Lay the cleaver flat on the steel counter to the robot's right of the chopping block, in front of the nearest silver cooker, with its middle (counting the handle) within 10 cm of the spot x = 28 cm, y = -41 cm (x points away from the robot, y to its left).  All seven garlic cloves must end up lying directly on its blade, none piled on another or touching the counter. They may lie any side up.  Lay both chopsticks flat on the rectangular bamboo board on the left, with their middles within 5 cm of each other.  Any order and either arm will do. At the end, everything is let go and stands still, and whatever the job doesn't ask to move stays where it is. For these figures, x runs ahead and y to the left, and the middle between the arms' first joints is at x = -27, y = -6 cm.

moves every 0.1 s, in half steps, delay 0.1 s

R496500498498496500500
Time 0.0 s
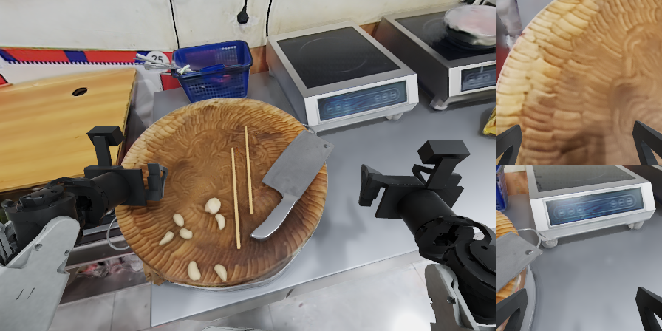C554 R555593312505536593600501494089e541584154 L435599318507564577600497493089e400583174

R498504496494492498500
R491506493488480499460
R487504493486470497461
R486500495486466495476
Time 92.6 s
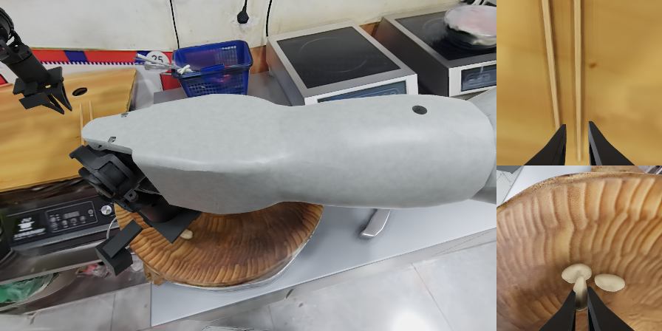C554 R460602289498600503420497560009e569548280 L364599372500600500410500457018e352514268

R577492541502494500491
R577498537500494500491
R579500532498496498491
R577500533500496498491
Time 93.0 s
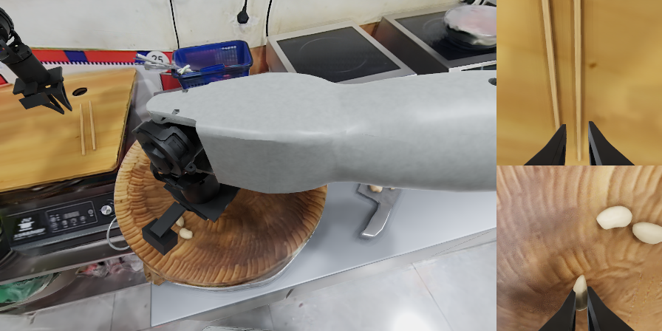C554 R475602296498600502417498555009e583543278 L364599372500600500410500457018e352514268

R575496535500494500491
R577496535500494500491
R579498536500496498491
R579498532500496498491
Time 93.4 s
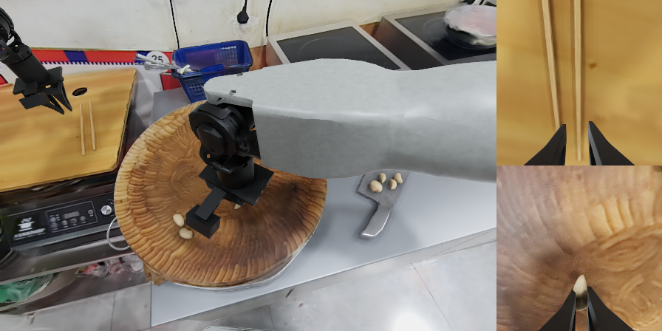C554 R487602301498600501414498551009e592539275 L364599372500600500410500457018e352514268

R575496535500496500491
R577496535500496500491
R579496534500496498491
R579496534500496498491
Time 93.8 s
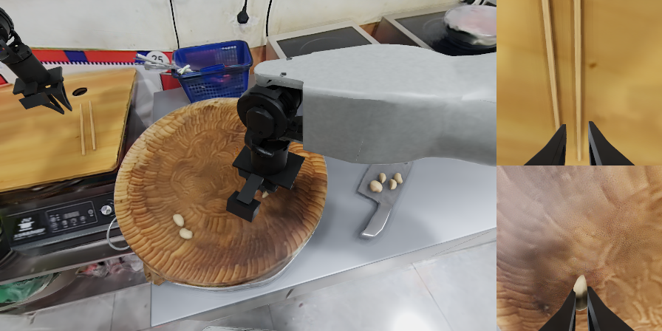C554 R500602307499600501411498546009e602535270 L364599372500600500410500457018e352514268

R575496535500496500491
R579496536500496500491
R581498534500496498491
R579498534500496498491
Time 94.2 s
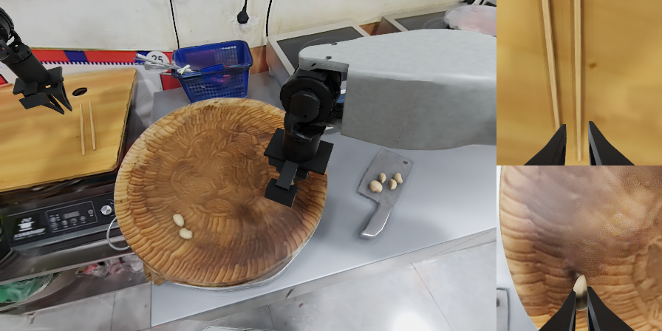C554 R513602312499600500409499541009e610531266 L364599372500600500410500457018e352514268

R577496535502496500491e536488467
R577496535502496500491e536490465
R579500532500496498491
R580510526498496498491
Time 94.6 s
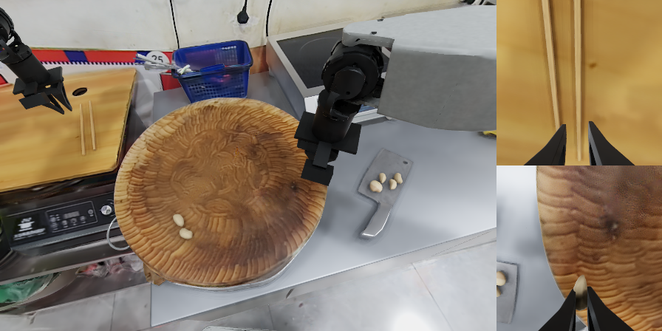C554 R528600321498600501407498536009e617527260 L364599372500600500410500457018e352514268

R578510528498496498491
R578512530500496498491
R579514532500496498491
R576518531500494498491
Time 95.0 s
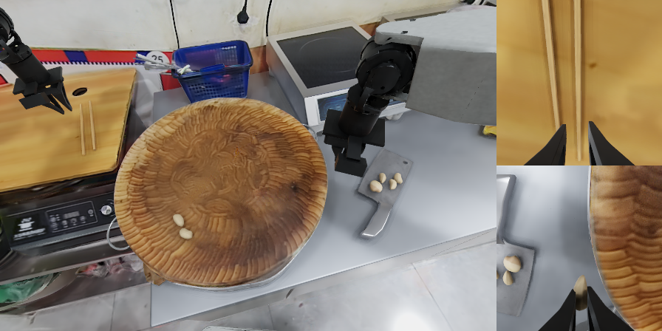C554 R539602325499600500405499532009e621525257 L364599372500600500410500457018e352514268

R576524529500496498491
R572530529502496498491
R570534527500496498504e509510481
R568540523500498498490e505514484
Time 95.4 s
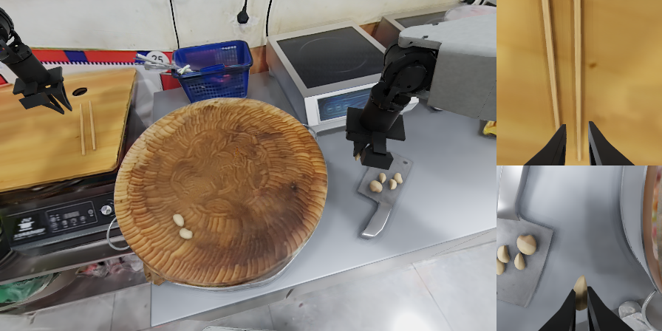C554 R552607331499600500404499527009e623524254 L364599372500600500410500457018e352514268

R565550517
R565548515
R565546517498502498504
R566544519
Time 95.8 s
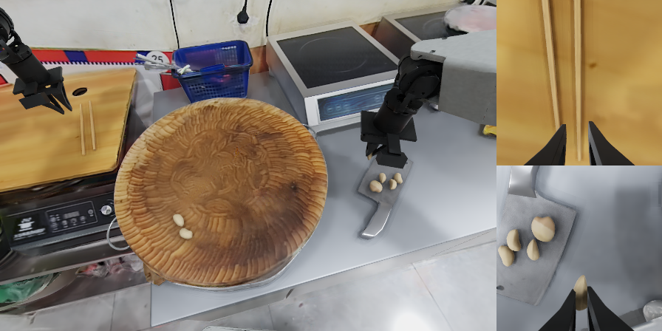C554 R563615336499600501404499527009e624526252 L364599372500600500410500457018e352514268

R564546519498500500490
R557546518
R555548516498502498504
R541546513
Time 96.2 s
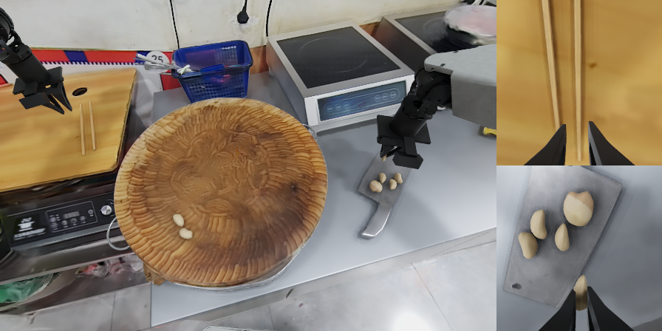C554 R579624341500600500404500528009e623528252 L364599372500600500410500457018e352514268

R523546512500498500490
R505546508
R496544502498498500504
R492536499
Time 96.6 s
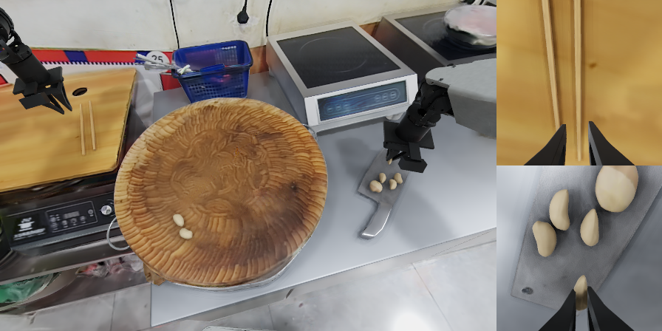C554 R583631343500600501404500528009e622531252 L364599372500600500410500457018e352514268

R490530499500500502490
R492520499
R494514498500498500504
R494508500500498500518
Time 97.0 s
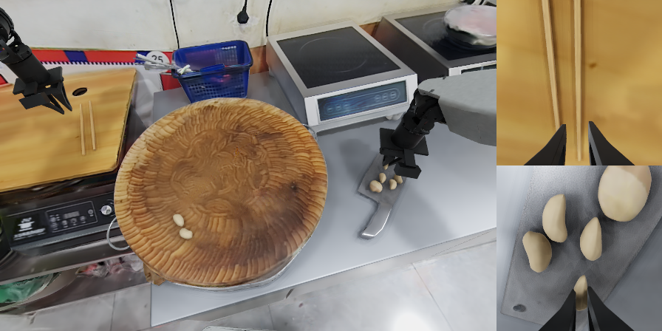C554 R583636343500600500404500528009e620533253 L364599372500600500410500457018e352514268

R490506501500500500517
R490504501500500500512
R490504501
R492494499
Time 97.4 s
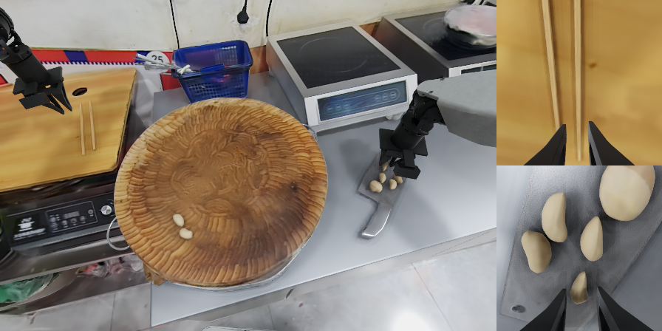C554 R583636343500600501404500528025e620533253 L364599372500600500410500457018e352514268

R492482499
R492456501
R492434501
R494426504
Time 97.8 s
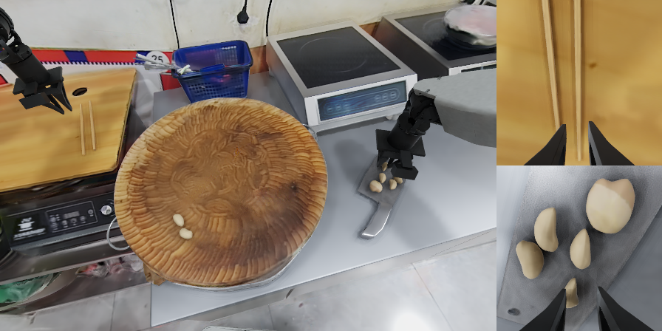C554 R578632341500600498403501526025e621532253 L364599372500600500410500457018e352514268

R501428508
R502458502
R504484500
R510498497
